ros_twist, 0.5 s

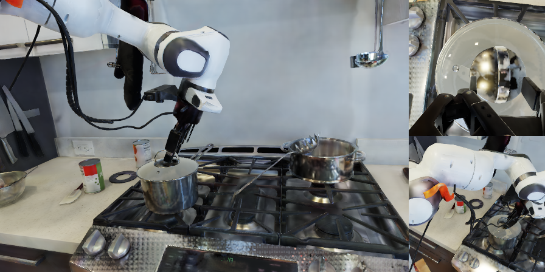R 518 -20 189, -20 39 -90, 90 44 0, 58. Camera 2 -555 441, 75 60 -27, 61 -79 -8

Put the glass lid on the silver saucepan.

twist: {linear: {x: 0.024, y: -0.047, z: 0.091}, angular: {x: 0.00, y: 0.01, z: 0.00}}
gripper: {position: 0.088}
